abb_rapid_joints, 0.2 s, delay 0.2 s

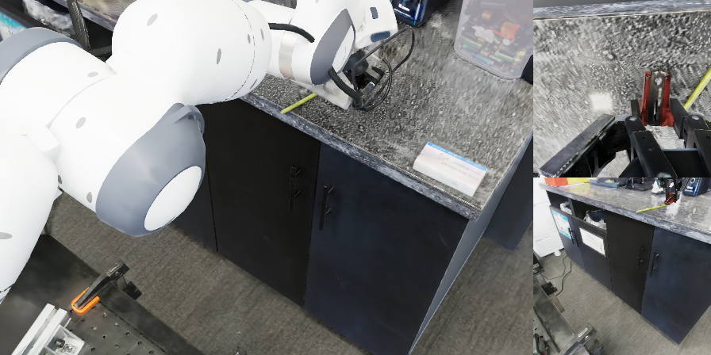R joints -8 49 14 -77 -19 147 10, 839 25 60, 38 0 -93, -2 100 -1, 30. Camera 109 -378 822, 48 40 -78, 64 -77 0
MoveAbsJ [-8.4,48.7,13.6,-76.5,-18.8,147.2,10.1], vmax, fine, tool0;
g_MoveTo 29.6;

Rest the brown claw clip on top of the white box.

MoveAbsJ [-9.2,46.2,14.5,-79.0,-18.0,145.8,9.6], vmax, fine, tool0;
g_MoveTo 0.2;
